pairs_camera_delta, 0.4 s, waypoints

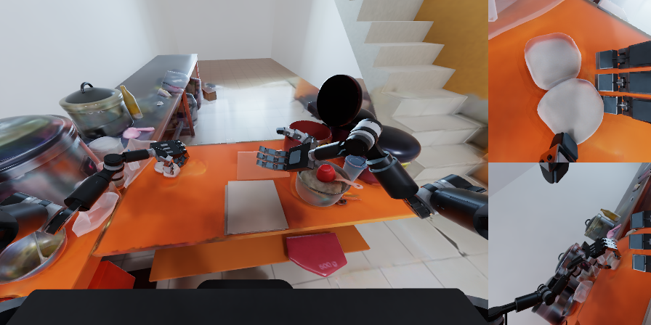R 118 -89 685, -87 -40 -30, 50 -68 -55, 114, tips -109 -41 144, -160 -172 132, -134 -193 131, -109 -214 122. L -396 35 943, -37 72 58, 10 -59 80, 54, tips -110 58 136, -120 127 135, -91 140 134, -66 158 127. Base. Camera 686, 0 -75 -66

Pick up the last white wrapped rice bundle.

R: position x=+0 y=+0 z=+0 rotation rx=+0.0 ry=+0.0 rz=-0.1 grip=-1 thumb thumb_x=+0 thumb_y=-1 thumb_z=+0 index index_x=+0 index_y=+0 index_z=+0 middle middle_x=+0 middle_y=+0 middle_z=+0 ring ring_x=+0 ring_y=+0 ring_z=+0 | L: position x=+15 y=-1 z=+3 rotation rx=+0.6 ry=-0.2 rz=+0.0 grip=-16 thumb thumb_x=+0 thumb_y=+4 thumb_z=-3 index index_x=+7 index_y=-9 index_z=-8 middle middle_x=+5 middle_y=-6 middle_z=-2 ring ring_x=+9 ring_y=-13 ring_z=-4 | base forward=+0 left=+0 turn_left=+0.0
